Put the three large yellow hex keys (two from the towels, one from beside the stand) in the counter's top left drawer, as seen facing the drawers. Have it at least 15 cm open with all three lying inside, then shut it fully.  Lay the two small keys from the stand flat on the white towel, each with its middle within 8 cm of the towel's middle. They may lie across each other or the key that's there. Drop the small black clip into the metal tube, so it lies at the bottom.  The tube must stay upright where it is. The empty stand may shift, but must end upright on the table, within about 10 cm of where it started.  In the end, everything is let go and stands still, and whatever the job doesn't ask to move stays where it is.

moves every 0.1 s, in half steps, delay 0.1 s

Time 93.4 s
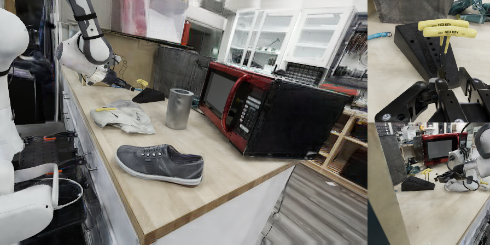C523 R445561485564540566571501430025e384435388

hold
hold
R515508518
R527516532
R536522541
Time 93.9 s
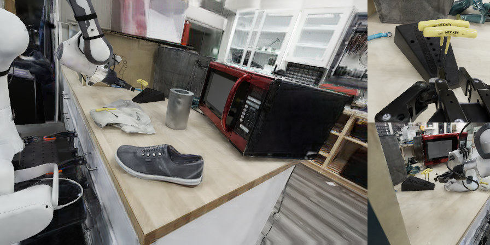C523 R445561486564540566571501430025e385436389

R539528543
R532526536
R527524530
R522520525
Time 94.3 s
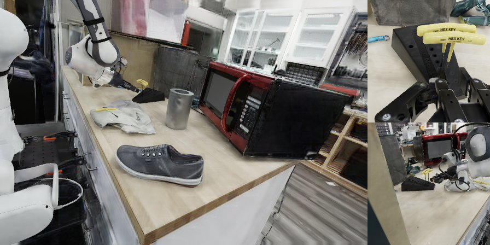C523 R450564491564540566571501430025e386439396

R517516520
R515512518
R515510516
R513510516
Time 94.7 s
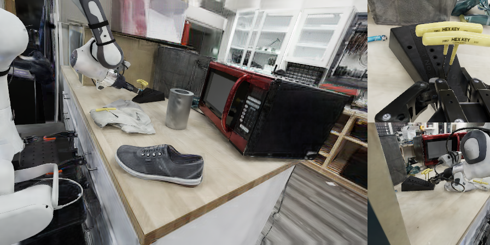C523 R453566494564540566571501430025e386441400

R513510516
R510508513
R505506509
R501502506
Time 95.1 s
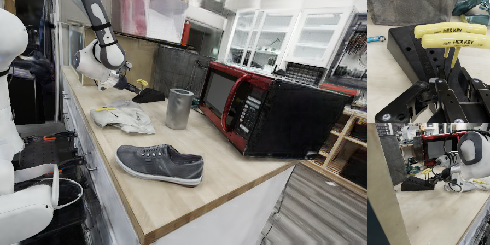C523 R455567495564540566571501430025e387442402

hold
hold
hold
R498500500500500500475
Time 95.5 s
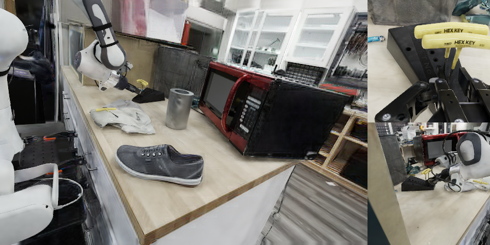C523 R455567496564540566571501430025e387442403

R498500500500500500475
R498500500500500500478
R498500500500500500487
hold
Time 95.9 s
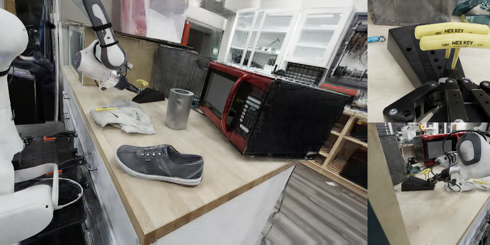C523 R455567496564540566571501430003e387442403

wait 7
R499486492
R498472486
R495450481
R494430477
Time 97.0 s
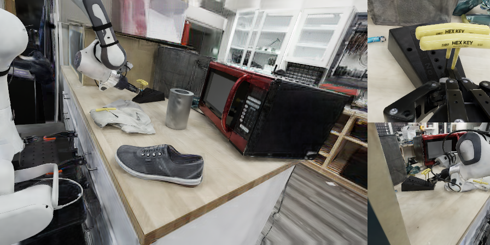C523 R455567496564540566571501430002e387442402

R489414467
R486406460
R482416458498510510498
R480430461498518525498
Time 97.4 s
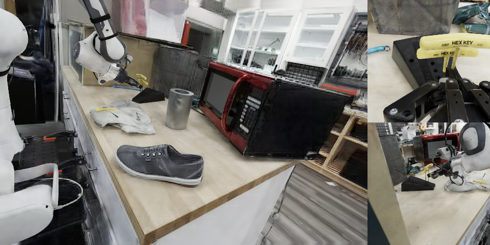C523 R454558495563541566571502430002e386438394

R482444460497524535498
R486454460497526537498
R497466452498526539498
R504474445500526540498
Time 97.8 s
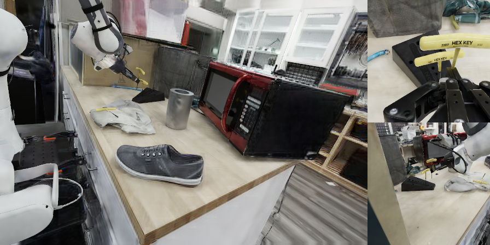C523 R451551490562553558561514422002e386434383

R511482436500528540498
R514486429498528541498
R511490424498526543498
R508492420498526543498
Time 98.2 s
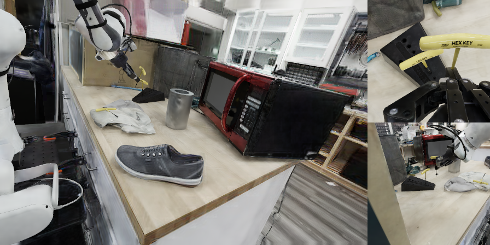C523 R453549482557566549544525414002e387433376

R505492422500524540498
R502492429499520535498
R496496436498516529498
R491498453499508520498
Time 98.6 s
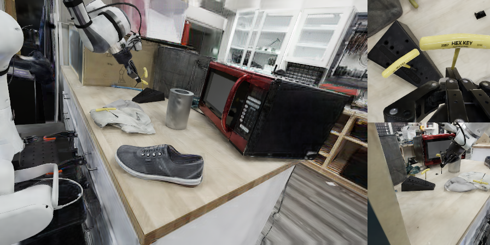C523 R456548473549577541526533409002e388432369

R488500457498506516498
R488502461498506516498
R490504463498506516498
R491504465498504516498
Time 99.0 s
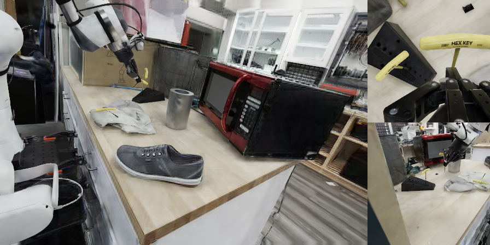C523 R456547469545580539517535408002e387432364

R487504468498504514498
R485506468496504515498
R484506472496504513498
R484508476495502509498
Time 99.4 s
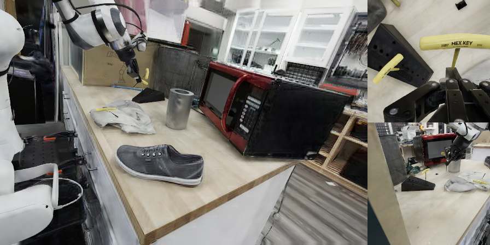C523 R457546466541583539512537408002e387432361

R483508480495500507498
R485510482495498505498
R485510484493498505498
R485510484492498503498
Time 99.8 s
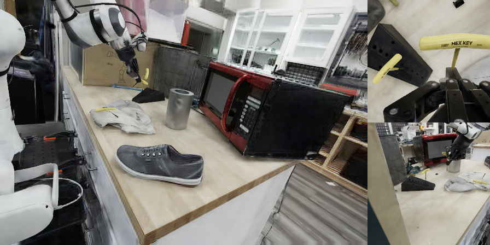C523 R457546465540583538510538408002e388432359

R488506488
R491504491
R497500494
hold
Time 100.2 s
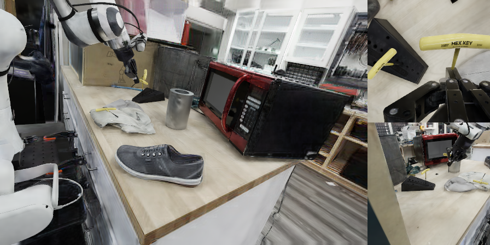C523 R455547463538585536510535407002e388432357

hold
hold
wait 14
R502504484500510514498
R499506464500518528498
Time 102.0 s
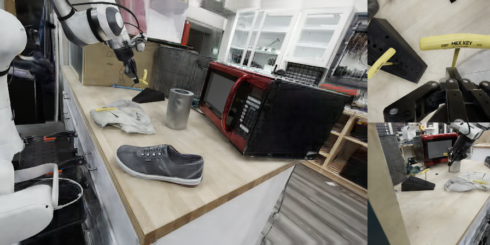C523 R455547463538585536509535407002e388432356

R496506446500524538498
R491502437503524544498
R484500434505526546498
R480502434505526550498
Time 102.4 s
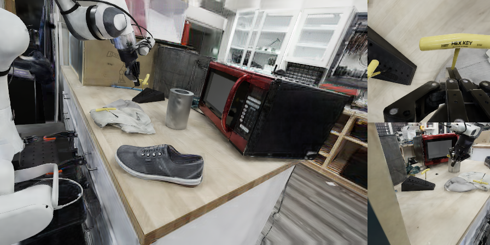C523 R457550456527591530490534406002e391433351

R478508436505524550498
R481510440505524550498
R486516446505524550498
R492518449505526550498
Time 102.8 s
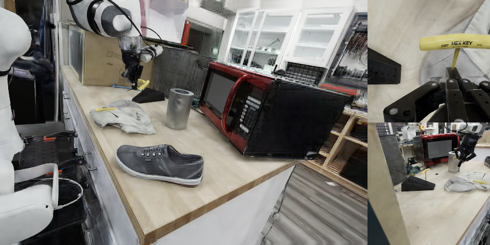C523 R456552445509596528468529410002e395436341

R497526452505526548498
R503530453505526548498
R508540456505526548498
R512548460503526548498
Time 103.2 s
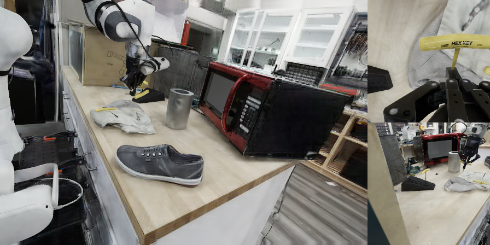C523 R457557437489595529448519417002e400439336

R519558463503526548498
R523568466503526546498
R521550477501518532498
R513540490501510518498
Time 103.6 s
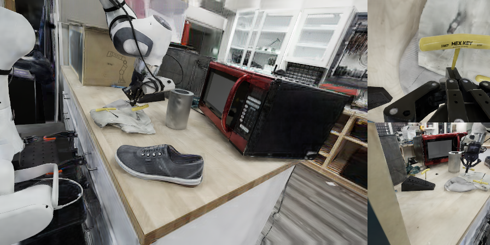C523 R459567430472590533433506426002e408442337

R504530499501502508498
R499522504
R501518504
R503512504502500502514
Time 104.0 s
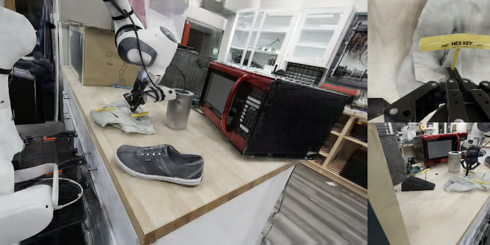C523 R459571429468589533431502428002e413444338

R506508501504500499513
R506506501504500499511
R504504501
R504504501
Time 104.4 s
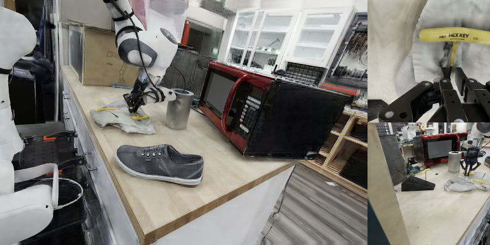C523 R459572429467589533431501428015e414444339

R504504501
R504504501
R505504503
R503502504
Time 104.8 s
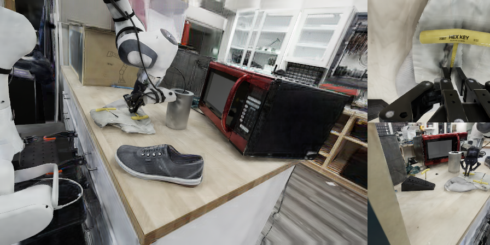C523 R460572429467588534431502428014e414445338

hold
hold
hold
R501462496499494490500
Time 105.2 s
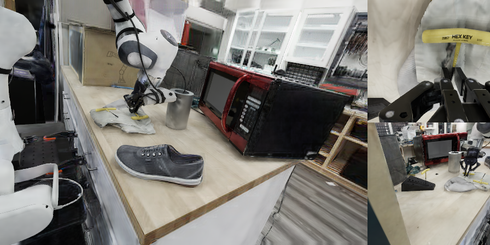C523 R460572430467588535431503428014e414445337

R501422496497488480500
R501388494497488480500
R493376481494490487500
R488418473491496495500
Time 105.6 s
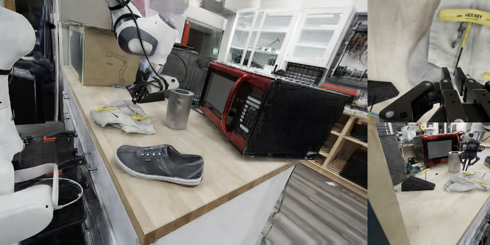C523 R462560433473590536435511424014e409443335

R488456475492500501500
R485484480493502505500
R483496484493504505500
R484498486493504505500
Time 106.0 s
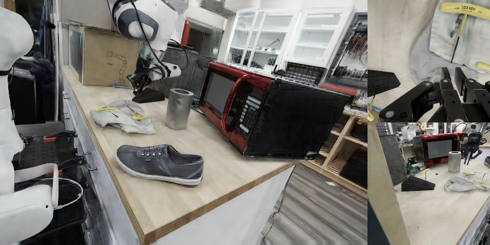C523 R462553431476591535437513423014e403442332

R484498486493504505500
R486498488495502505500
R491500491
R493502495
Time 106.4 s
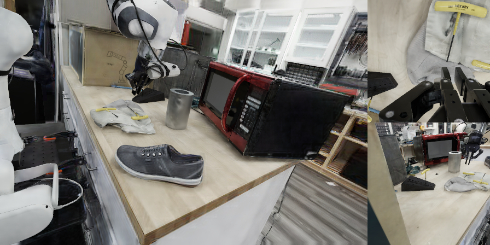C523 R461552430474591532436509423014e402442332

R496502499
hold
hold
hold
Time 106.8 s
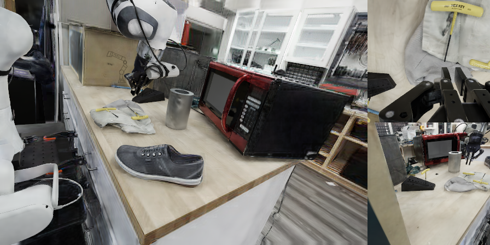C523 R460553429474591532436508424014e401442332

hold
R495512509494490489500
R490524518489480477500
R486532528485472470506
R487538536484470464506
R491540538482468460506
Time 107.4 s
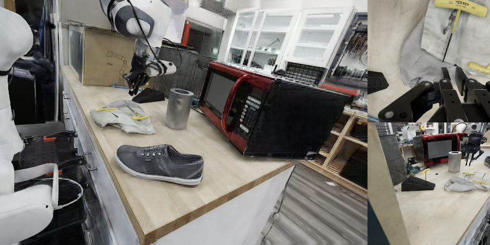C523 R458554431479594526445510417018e401441334

R494538539482468458500
R494534541483468456500
R494532543486468458500
R492528542490468457500
